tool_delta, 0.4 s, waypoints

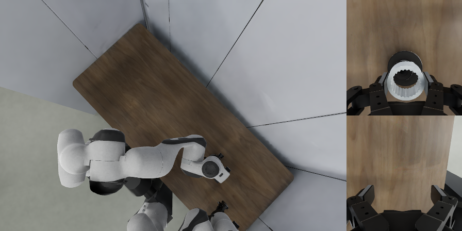R 213 1148 -376, 0 100 0, -69 0 -73, 80. L 229 1197 -135, 23 97 -2, -69 15 -70, 47. Camera 1290, 0 99 11, 100 0 0

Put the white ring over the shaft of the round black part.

R500500500500500500499 L501496508499498500460
